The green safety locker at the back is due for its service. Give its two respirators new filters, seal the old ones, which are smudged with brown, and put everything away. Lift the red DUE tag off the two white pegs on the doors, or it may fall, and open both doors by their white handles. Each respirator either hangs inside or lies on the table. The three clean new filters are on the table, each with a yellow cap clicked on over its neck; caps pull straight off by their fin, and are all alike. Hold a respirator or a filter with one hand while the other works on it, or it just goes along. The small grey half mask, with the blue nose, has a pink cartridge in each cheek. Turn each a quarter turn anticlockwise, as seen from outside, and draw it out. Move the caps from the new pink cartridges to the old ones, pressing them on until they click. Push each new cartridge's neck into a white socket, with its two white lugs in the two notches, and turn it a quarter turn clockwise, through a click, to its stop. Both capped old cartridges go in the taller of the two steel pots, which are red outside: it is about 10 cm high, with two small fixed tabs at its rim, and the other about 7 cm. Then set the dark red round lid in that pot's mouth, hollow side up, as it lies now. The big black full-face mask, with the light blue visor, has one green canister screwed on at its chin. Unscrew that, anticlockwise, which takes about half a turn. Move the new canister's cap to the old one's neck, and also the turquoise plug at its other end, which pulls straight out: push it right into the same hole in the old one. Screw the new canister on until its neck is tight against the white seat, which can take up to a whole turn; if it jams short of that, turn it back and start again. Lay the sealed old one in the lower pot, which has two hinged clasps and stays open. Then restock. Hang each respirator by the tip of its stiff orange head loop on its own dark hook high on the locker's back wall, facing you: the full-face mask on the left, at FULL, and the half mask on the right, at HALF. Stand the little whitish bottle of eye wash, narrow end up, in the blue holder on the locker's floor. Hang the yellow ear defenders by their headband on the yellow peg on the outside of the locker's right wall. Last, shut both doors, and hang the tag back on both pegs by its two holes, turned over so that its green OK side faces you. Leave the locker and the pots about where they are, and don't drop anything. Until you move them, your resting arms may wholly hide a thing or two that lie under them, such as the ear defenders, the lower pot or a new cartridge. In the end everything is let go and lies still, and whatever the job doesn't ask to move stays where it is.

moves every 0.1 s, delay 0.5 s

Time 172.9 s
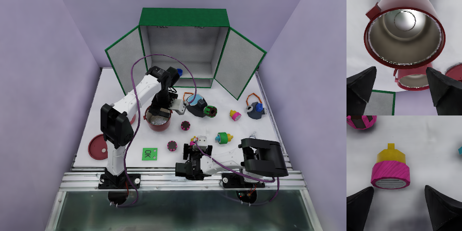C561 R532710319509546588600496492080 L483681360501600499466499406080

R493495507502499504500
R493495505501499503500
R494495504501499503500
R495495503501499503500
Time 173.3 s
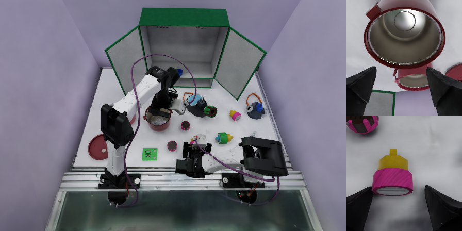C561 R531711322508546589600497493080 L483681360501600499466499406080

R495495503500499503500
R495495502500500503500
R495496502
R496498500
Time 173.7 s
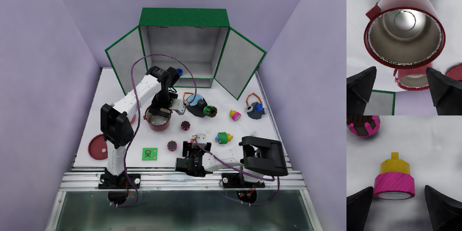C561 R531711323507545589600497493080 L483681360501600499466499406080

R496499500
R497499500
R497499500
R497499500
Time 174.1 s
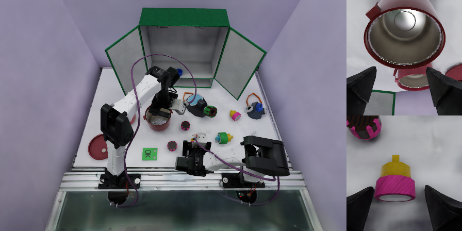C561 R530710324507544589600498493080 L483681360501600499466499406080

R497499500
R497499500
R497499500
R498499500
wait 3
R500500499500500500460
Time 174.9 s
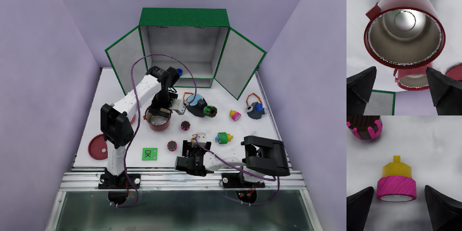C561 R530710324506544589600499493080 L483681360501600499466499406080

R500500499500500500460
R500500499500500500460
R500500500500500500460
R500500500500500500460
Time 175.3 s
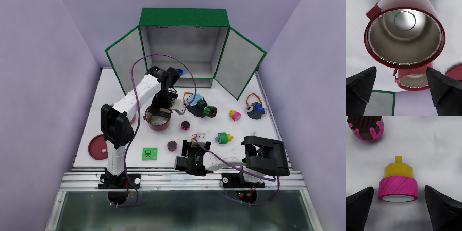C561 R529710324506544589600500493080 L483681360501600499466499406080

R499500500500500501460
hold
hold
hold
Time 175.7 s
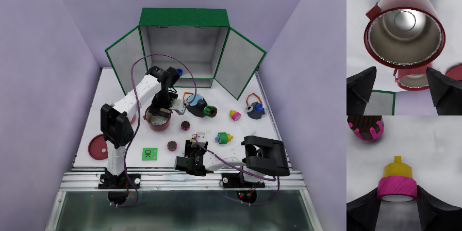C561 R529710324506544589600500493052 L483681360501600499466499406080

hold
R500495499 L501493498500499497500
R500489499 L502486496500499494500
R500476499500499500490 L504473491499498485490
R499465499 L505462487499497478490
R500459500502495499490 L507456480498496469483
R502459501502490497490 L510452475499495463490
R502467502504481496490 L514459470499496459484
R499473503505473494490 L518469469498497458490
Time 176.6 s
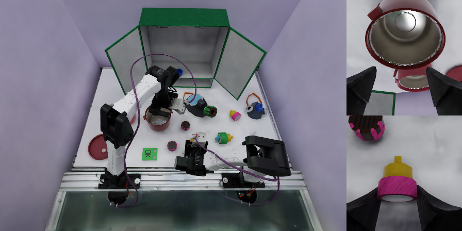C561 R529708324506545589600501493052 L483681360504600498467500406079

R494481503507466494490 L523477473499497456484
R487483505508462495490 L525479478500497455490
R479481505510458497490 L526479479500496454485
R475478504511456498490 L527476480502496453491
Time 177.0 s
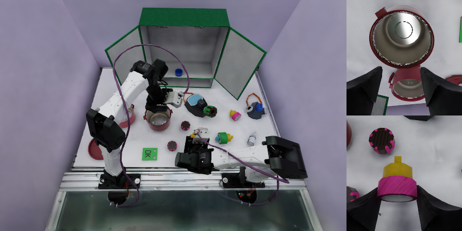C561 R527695324499544590600507498052 L483670356529596497475504403061

R472476502511454499490 L528476478502496453494
R471476499512452500490 L528477477503496453500
R471477496511451501490 L528480474503497453500
R471479492511449501490 L527483471503498453500
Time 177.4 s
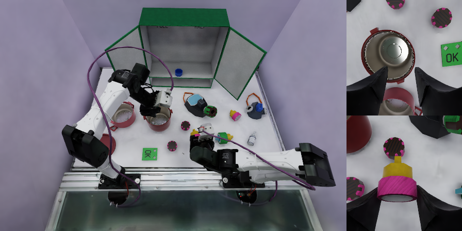C561 R528688325474540588597506525052 L485666346561579496484507402043

R469479489511448502490 L525485473504499458500
R468476486512447503490 L523486474505499463500
R466468486513446506490 L518488477505500470500
R466459487514445509490 L514489478506501477500
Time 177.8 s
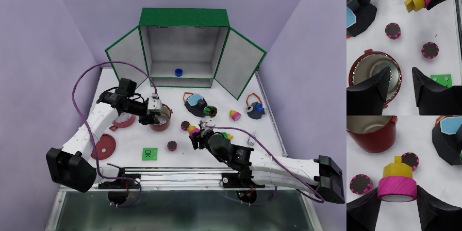C561 R525680329445534576582504557052 L489665337587550501497508400036

R468458487514447510490 L511484483507501482500
R472460485514449510490 L508479490508502487500
R478466482513457509490 L506478497508501492500
R484474482511464508490 L504485497506501495500
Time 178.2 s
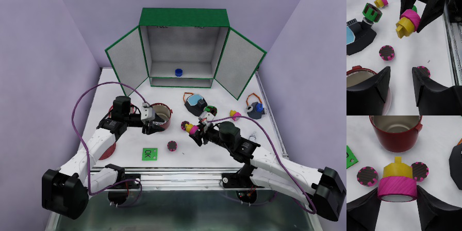C561 R523679330422534552556501583052 L494667331597522506505505400036

R490485483507474506490 L503492496504501497500
R494492486505482504490 L502494496504501498500
R496495489503488503490 L501497497503501498500
R497495493503491503490 L501499498
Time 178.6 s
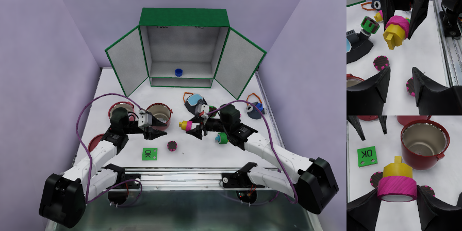C561 R516670331406528519519498598052 L496666327599507507507506400036

R497494495503493503490
R496493497503494504490
R497494498503495503490
R497496499502497502490
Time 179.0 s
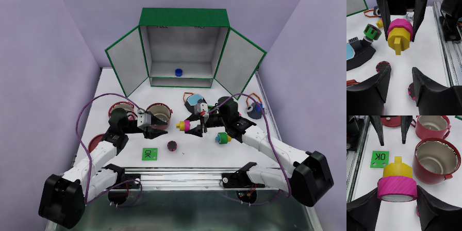C561 R513667328403524501499493600052 L497663326600504507506509401036

R498496500502498502490 L500502500
R499496501 L500502500
R499498501 L500502500
hold
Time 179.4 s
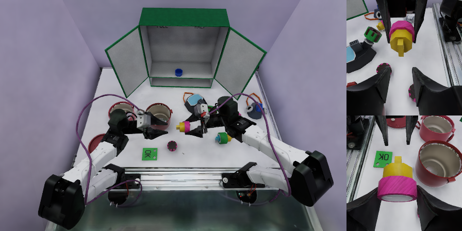C561 R513666327403523496494493600052 L497662326600503506506510401036

hold
hold
hold
hold
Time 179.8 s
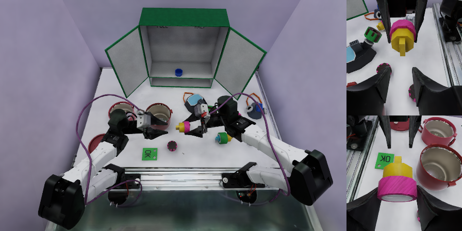C561 R513665327402521494492491599052 L497662326600503506506510401036

L501501501
L503500501
L506499501500500501500
L509497502
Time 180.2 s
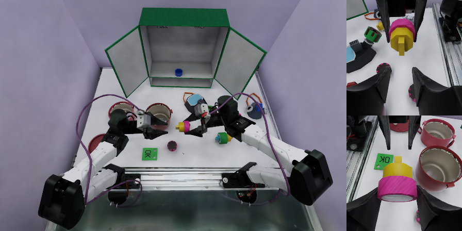C561 R512665327402521494492490599052 L497662326600503506506510401036

L512496505
L515494508
L515492510503497500500
L514488511504497499500
L512486512505496498500
L511485512506496498500
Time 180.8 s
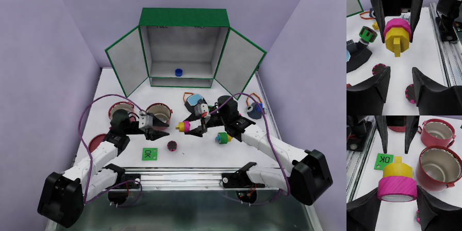C561 R512665327402521494492490599052 L499664324600504503503508400036

L510484511506496498500
L510482511506497497500
L509482511506497497500
L509484511506497497500
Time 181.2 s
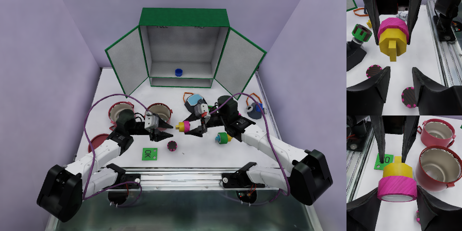C561 R512665327402521494492490599052 L504666324600506502502505400036

L508483509506498497500
R499499498 L506482508506498497500
R499499498 L505481507506499496500
R499498497 L505481506506499496500
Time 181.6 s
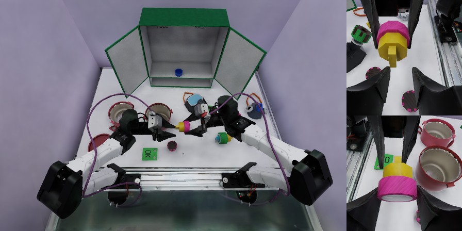C561 R513665327402521494492490599052 L506667324600507503502505400036

R499498497 L505481506506499496500
R499499497 L505481506507499496500
R499498497 L504481506507500496500
R499498497 L504481506507500496500
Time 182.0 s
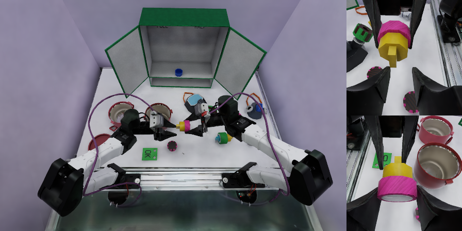C561 R513666328402522496494491599052 L507667325600508504504504400036

R499498497 L502481506507499496500
R498498497 L499481507507499496500
R498498497 L494481506507499496500
R498498497 L490481506507499496500
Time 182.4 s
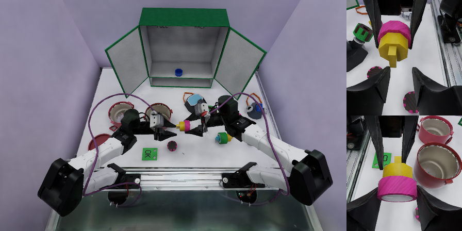C561 R513666328402522496494491599052 L507667325600508505505504400036

R499498497 L485481503507500497500
R499499497 L482483502506500497500
R500499498 L481487500504501498500
L483493498
L486498497
L487499496
L488500496
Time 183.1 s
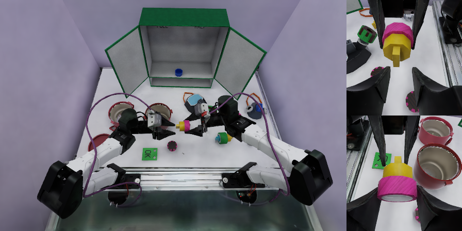C561 R513665328402521496494490599052 L505665326600506506506507400036

L487501497
L490502497
L490503497
L491504497
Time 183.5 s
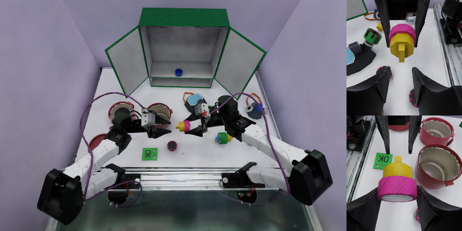C561 R513665327402521495493490599052 L501662327600504506506509401036

L492504498
L494504498
L495504498
L496504498
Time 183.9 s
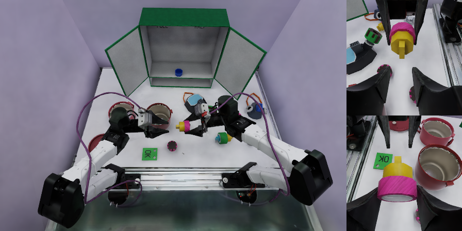C561 R513665327402521495493490599052 L498661326600503506505510401036

L496504499
L497504499
L498504499
L499503499
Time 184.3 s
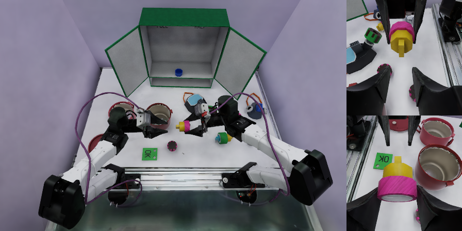C561 R513665327402521495493490599052 L497661326600503505505510401036

hold
hold
hold
hold
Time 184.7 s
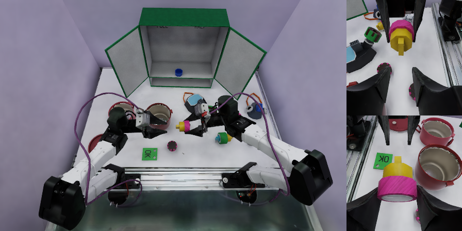C561 R513665327402521495493490599052 L496661326600504505505510401036

L501500501
L503500502501501500500
L505500504
L508500506502501500500
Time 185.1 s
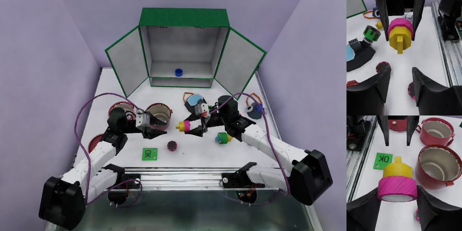C561 R513665327402521495493490599052 L496662326600504505505509401036

L509498507503501499500
L510494507505501499500
L510492507505500499500
L510491506505499499500
L510489507505499498500
L510489508506499498500
L510489508505498498500
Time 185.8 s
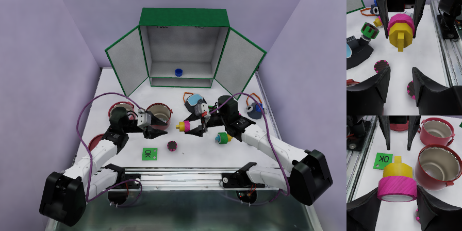C561 R513665327402521495493490599052 L497664326600505504504507400036

L510489508505498498500
L510488507505498498500
L510488508504498498500
L510488508504498498500
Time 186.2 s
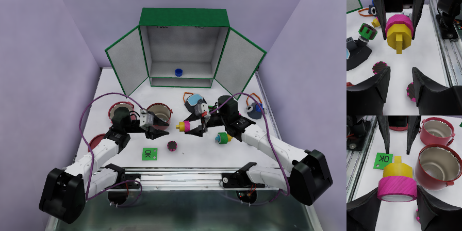C561 R513665327402521495493491599052 L499665326600506503502507400036

L510488508504498498500
L511487508504498498500
L511486508504498498500
L511486508503498498500
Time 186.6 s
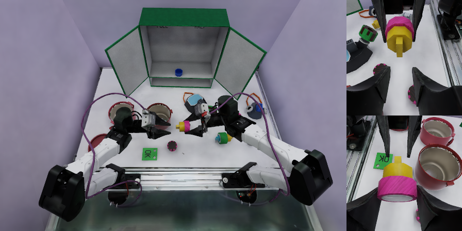C561 R513665327402521495493491599052 L501665326600505503502509400036

L511486508503498498500
L511487508503498498500
L511486508503498497500
L511486508504498497500
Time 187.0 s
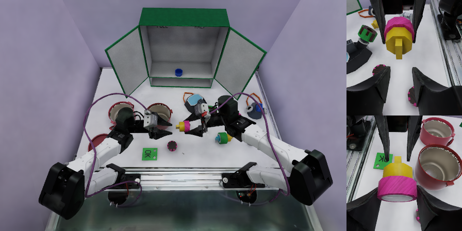C561 R513665327402521495493491599052 L503666326600506503502509400036

L511485508504498497500
L511485508504498497500
L511485508504498497500
L510485508503498497500
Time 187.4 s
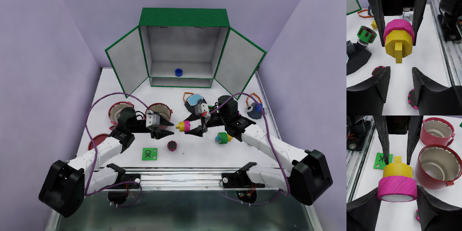C561 R513665327402521495493491599052 L504666326600507503502509400036

L509485508503498497500
L507484507503499497500
L506484507504499497500
L506485506503499497500
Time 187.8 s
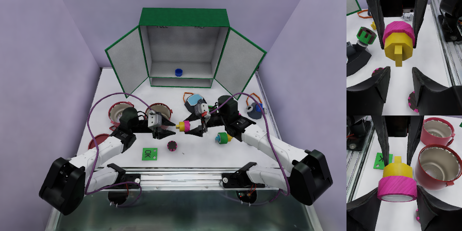C561 R513665327402521495493491599052 L506666327600507503502509400036

L506486506503499497500
L505487505503499497500
L503492504
L501496502
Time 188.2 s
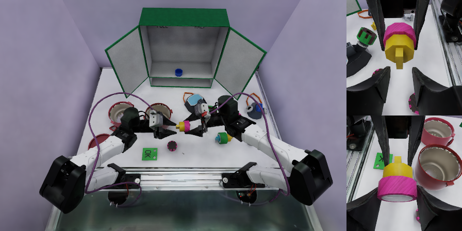C561 R513665327402521495493491599052 L507666327600507503503509400036

hold
hold
hold
hold
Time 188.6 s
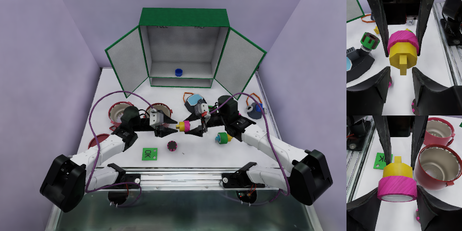C561 R513665327402521495493491599052 L508663328600504504503511401036

L501501497
L501501495499501501500
L501501496
L499501497
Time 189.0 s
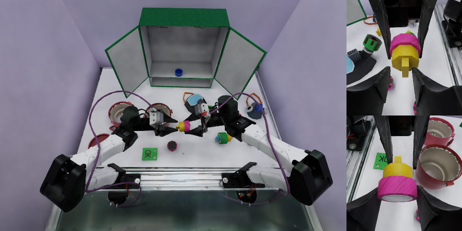C561 R513665327402521495493491599052 L509662329600503504504512401036

L499501498
L499501498
L499501498
L498501498
L498501498
hold
